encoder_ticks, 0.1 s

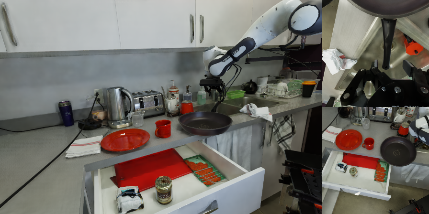R joints -18 24 -12 -95 -22 127 79, 587 -405 336, -5 -41 -91, 100 -7 -2, 63. Camera 355 708 568, 51 -82 -26, -86 -51 -7
1843,2325,1910,966,1796,3495,2942,63

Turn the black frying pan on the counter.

1843,2314,1911,941,1785,3521,2947,63
